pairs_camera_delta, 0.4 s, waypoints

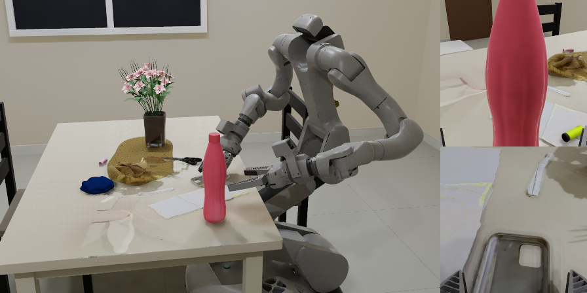R -42 103 1996, -55 80 -22, -66 -26 70, 90. L 60 105 1607, -86 19 48, 41 -31 86, 119. Camera 811, 0 -94 -34

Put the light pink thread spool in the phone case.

R: position x=-82 y=-47 z=-6 rotation rx=-4.9 ry=+13.1 rz=+12.4 grip=-4 | L: rotation rx=-0.1 ry=+0.0 rz=+0.0 grip=+1
